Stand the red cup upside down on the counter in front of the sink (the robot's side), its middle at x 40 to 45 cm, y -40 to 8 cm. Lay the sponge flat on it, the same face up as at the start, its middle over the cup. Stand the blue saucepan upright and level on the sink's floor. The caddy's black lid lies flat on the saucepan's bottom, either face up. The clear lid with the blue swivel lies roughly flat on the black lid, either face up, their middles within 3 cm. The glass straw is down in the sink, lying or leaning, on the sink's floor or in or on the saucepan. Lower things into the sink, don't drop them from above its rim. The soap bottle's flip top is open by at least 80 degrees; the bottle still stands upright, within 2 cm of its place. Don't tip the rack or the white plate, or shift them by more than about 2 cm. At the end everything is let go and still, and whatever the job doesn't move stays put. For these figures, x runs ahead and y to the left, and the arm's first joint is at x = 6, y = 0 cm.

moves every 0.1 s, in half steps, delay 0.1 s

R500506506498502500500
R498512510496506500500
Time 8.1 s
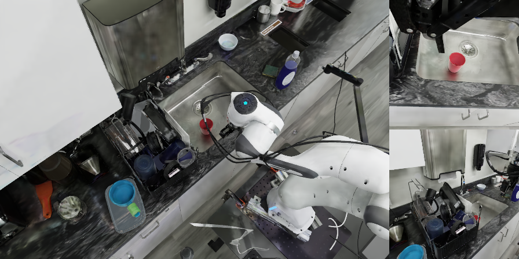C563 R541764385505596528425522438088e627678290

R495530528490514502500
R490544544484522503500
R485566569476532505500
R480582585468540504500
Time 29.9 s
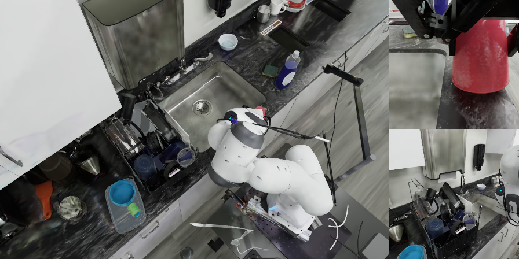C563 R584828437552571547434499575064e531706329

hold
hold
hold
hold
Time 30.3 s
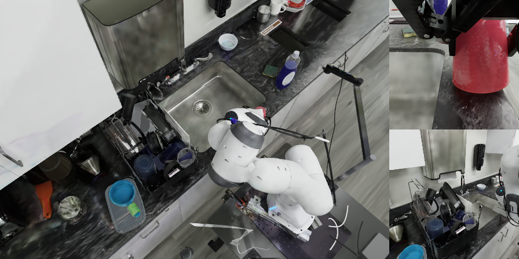C563 R585828437552571547434500575064e531706329

hold
R498498500500500498525
R498498500500500498525
R498498500500500498525
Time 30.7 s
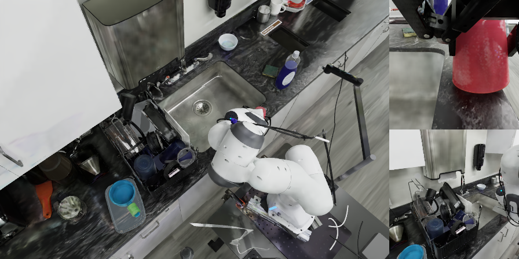C563 R585828437552571547434500575071e531706329

R498498500500500498517
R498492500500500498508
R498484498
R494464496
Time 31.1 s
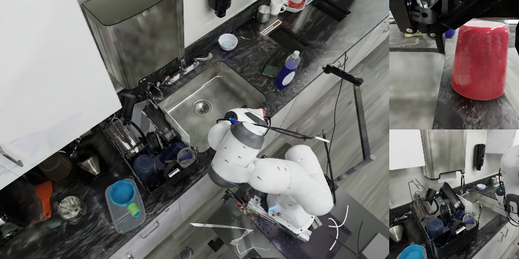C563 R584827437553571547433500575089e531705328

R492448492
R489424483
R485410477
R493406486496502506500
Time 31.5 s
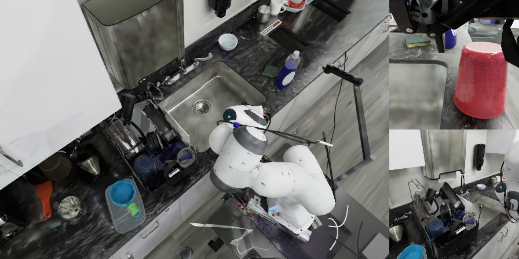C563 R583817438554569548433500575089e534701322

R500412498494502510500
R523418527489506515460
R539422554485508521460
R543432568485508523462
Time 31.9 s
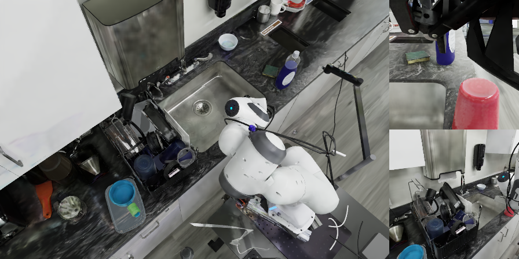C563 R587803439554571545435501576076e542691318

R536440574485506525473
R519456565489504521483
R505468554493502518493
R490480540497500512500
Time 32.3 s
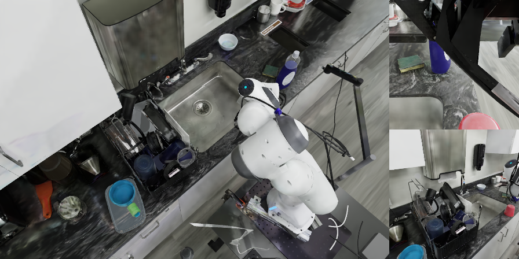C563 R594796446548579538438500579048e552682325

R485486529500500506500
R483486525
R485486523
R485486525
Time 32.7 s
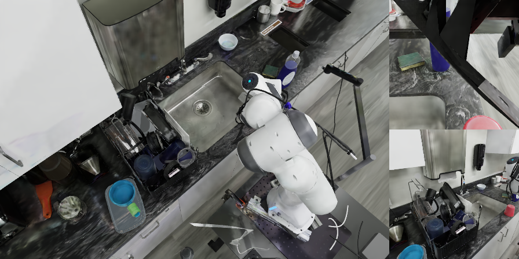C563 R594796447547581536439500579048e555680328

R485486523
R487488521
R491494516
R496498508
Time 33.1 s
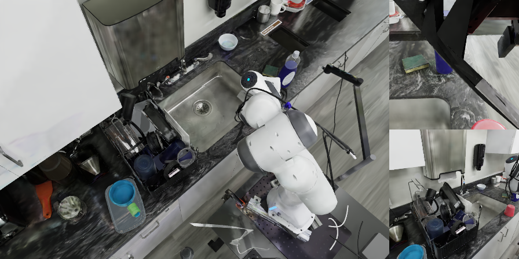C563 R593794450546580538438499578048e555680328

hold
hold
R498504496
R500502498
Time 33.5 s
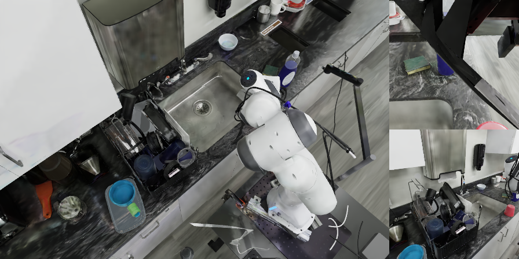C563 R592794450546580538438499578048e555680329

R500502498
hold
R502502498e502498502
R504506502498500500500e502500508
R506510506494500500500e501500520
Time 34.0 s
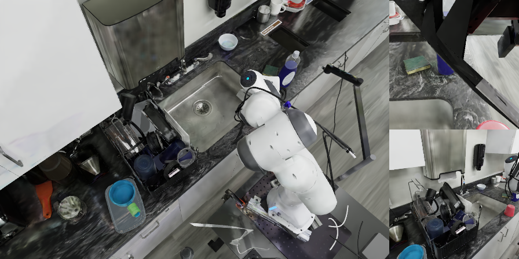C563 R592794450546580538438499579048e555680330

R507514514490502498500e502502532
R509518522488502497500e504502546
R511520531484502497500e507504556
R512524537482502499500e513504567
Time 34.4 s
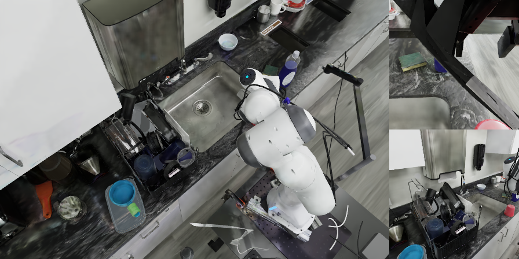C563 R594797452548581533440503580048e555681335

R512526541480502499500e520502575
R512526543478502503500e530502582
R510526545476502505500e538502584
R510522547474502507500e548500584
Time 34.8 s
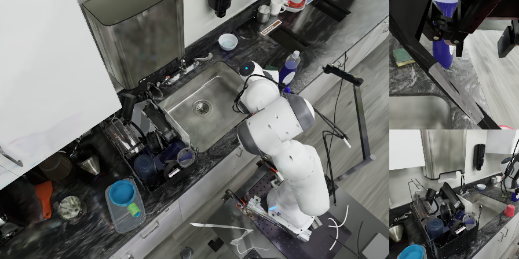C563 R596801458549584524443510581048e558681345

R508518548474502509500e556500585
R508512550475502511500e564500581
R510502551477504515500e570500576
R512492551477504515500e575500568
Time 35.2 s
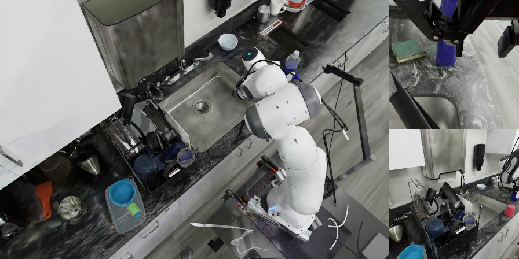C563 R598801468545588515445514582048e567681357

R516482551479502517500e577500562
R518470551481502517500e579500554
R524462549483502517500e578502546
R528456545485502517500e574502540
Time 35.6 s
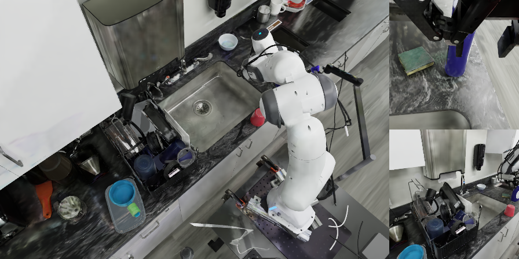C563 R603792480537593510447512584048e579680364

R530452540487502517500e570504534
R534450536489500515500e565506527
R535450530489500515500e559506525
R535452524491500514500e553508521
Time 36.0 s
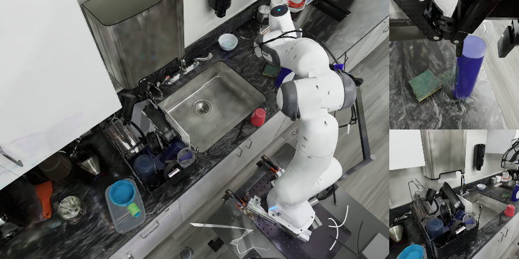C563 R612773489529595511450505586048e592678366

R533458518491500514500e547508520
R531468514491498512500e541510520
R526480507489498511500e537512520
R518496505490496509500e531512522
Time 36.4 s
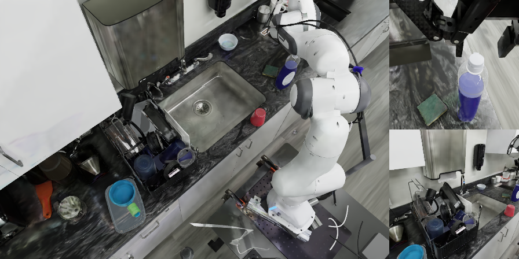C563 R622754494524596514453499588048e600677365

R510512502490496509500e525514523
R498532500488494507500e517516525
R486554497486494507500e509516526
R474574495484492507500e503518530
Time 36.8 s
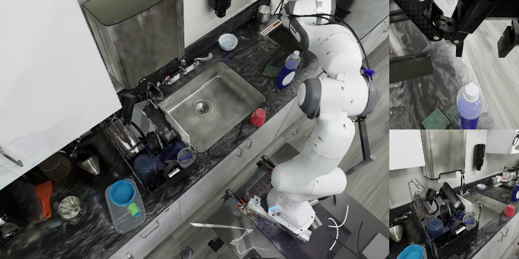C563 R628743495523596517455495589048e604676364

R466586494484492505500
R462592494482490505500
R462594494482492505500
R464594494482492505500
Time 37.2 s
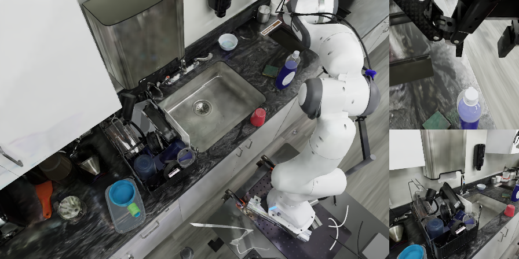C563 R628742495522596517455495589048e604676364

R466594494482492505500
R470586499486492505500
R478566501490494505500
R486538501496498504500
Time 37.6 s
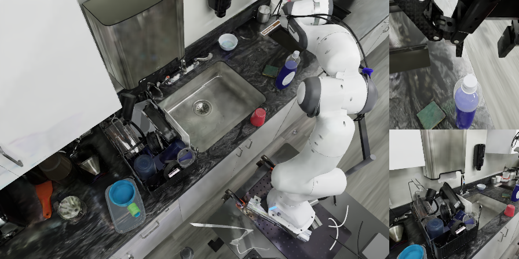C563 R625753494521597510452501588048e604678366

R490510502
R494490502
R498484502
R500486500
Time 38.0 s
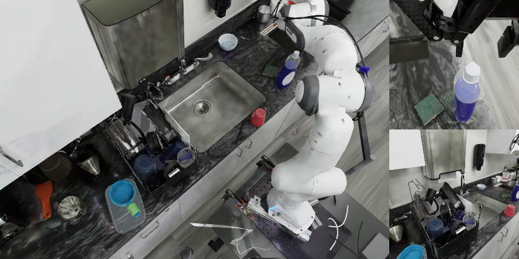C563 R624755495520598509451501587048e604679368

R502490498
R502496498
hold
R500504496
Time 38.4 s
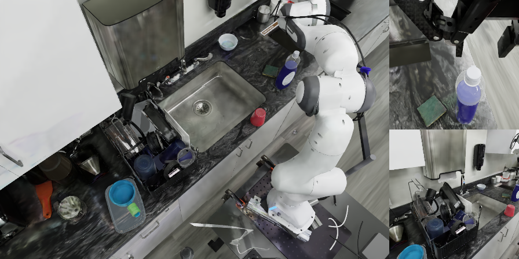C563 R624753495520597511452500588048e604678367

R500506496
R500504496
hold
hold
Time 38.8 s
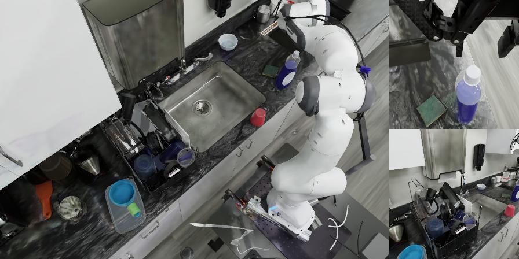C563 R624754495520597511452500588048e604678367

hold
hold
hold
hold
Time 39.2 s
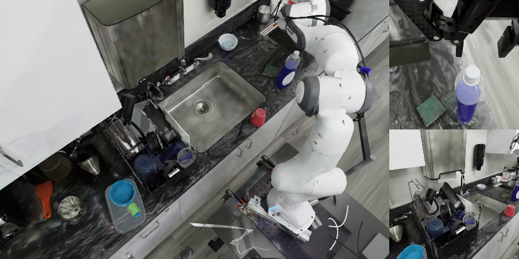C563 R624754494520597511452500588048e604678367

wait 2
R502516502500502500500
R504530502500504500500
R508560504500512500500
R510584506500518500500
R511592511500516500500
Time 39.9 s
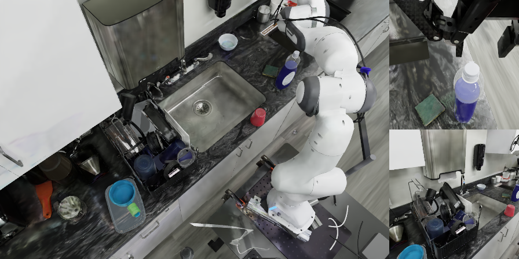C563 R625759493520598510454500589048e604679368

R513590513500512500500
R513574515500508498500
R511558515
R507534514
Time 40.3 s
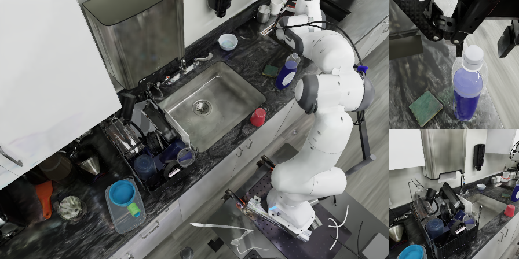C563 R626771494519598509457500590048e604680370

R505518512
R505508510
R505504510
R505504510
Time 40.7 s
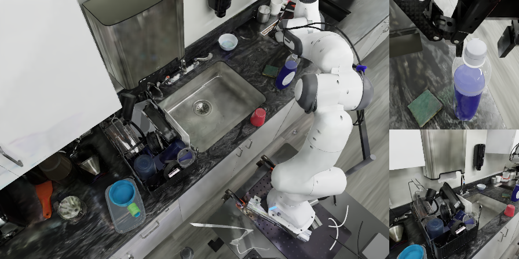C563 R626773494519598509457500590048e604681371

R505504510
R505504510
R505504510
R504502508
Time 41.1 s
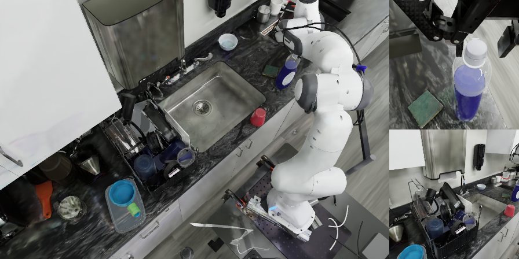C563 R627773494520598509459500591048e604681371

R502500508
R500498506
R500498504
hold
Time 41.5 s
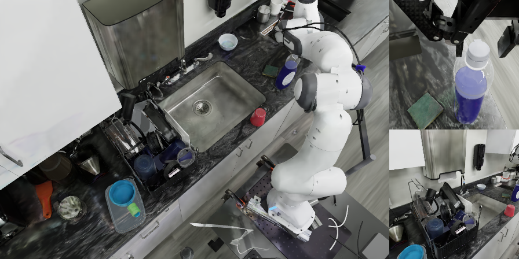C563 R627773495521597509459500591048e604682372

hold
hold
hold
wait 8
R500500498500500502460
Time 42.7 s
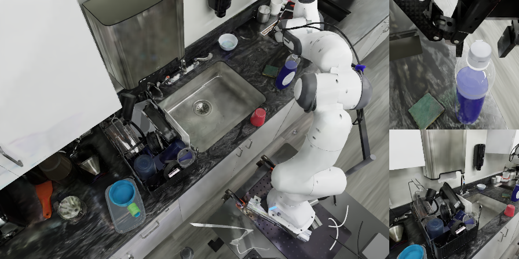C563 R627773496521597509459500591048e604682372

R500500498500500502460
R500500498500500502460
R500500498500500502465
R500500498500500502473
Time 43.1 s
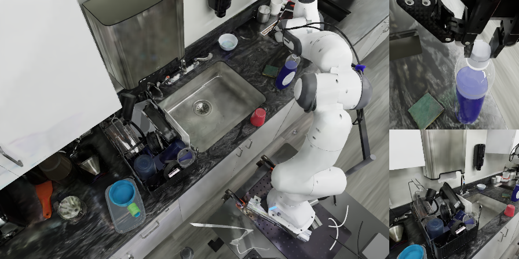C563 R627773496521597509459500591026e604682372

R500502498500500502475
R500502498500500500475
R500502498500500500475
R500502498502500496490
R500500498504500492490
R498498498509500480490
R498496498514500469490
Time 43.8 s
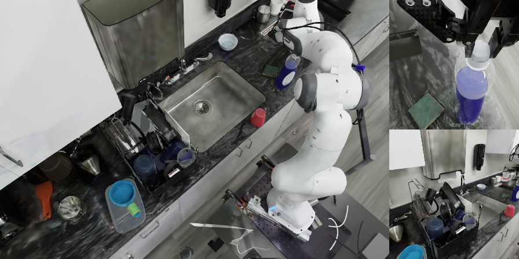C563 R627773496523597510459501591026e604682372

R494496496518498461490
R492496492522498457490
R495496488522498457490
R497496486522498457490
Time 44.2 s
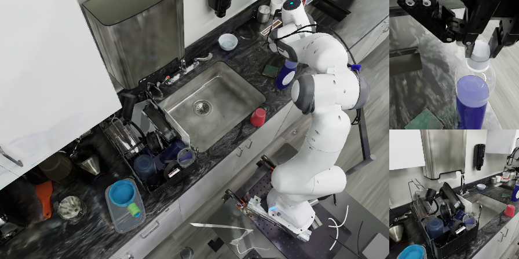C563 R626772497542589517459502591026e601680370

R499496486522498459490
R499496486522498459490
R497498486522498459490
R497498484522498459490
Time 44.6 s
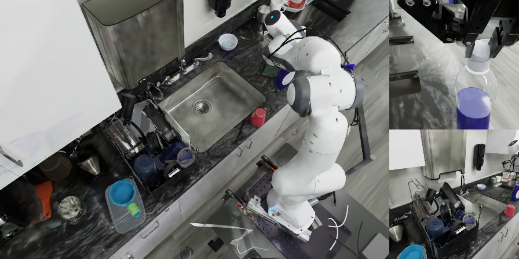C563 R626771497560576526460501591026e597679369

R495498484520498459490
R493500482518498459490
R491500482518498459490
R491500486518498459490
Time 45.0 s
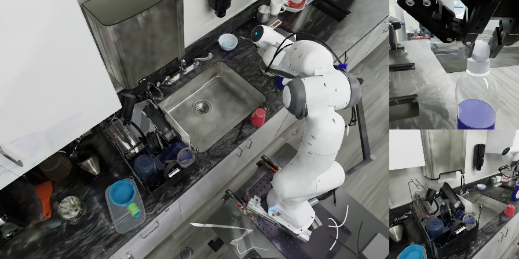C563 R626770496574559533459500591026e593679368

R493500490518498457490
R494500492516498457490
R492502494516498455490
R492502494516498455490
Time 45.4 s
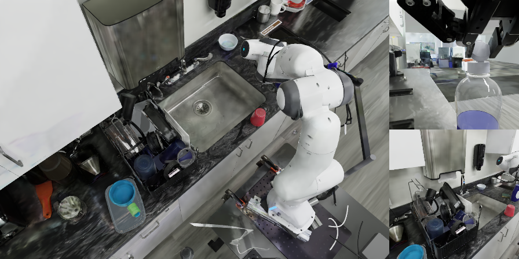C563 R625770495584539537460499592026e588681370

R490502494516498455490
R490504496516496455490
R490504496516496455490
R490504496516496455490
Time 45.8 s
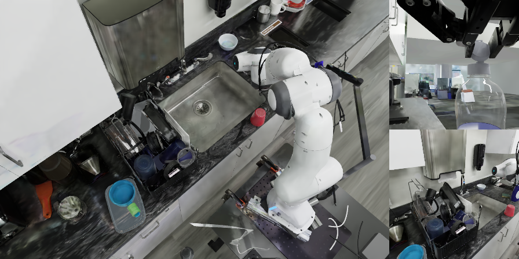C563 R624769494590516540460498592026e582686374

R490506496516496455490
R488506497514498455490
R488506499514498455490
R486508503514498453490
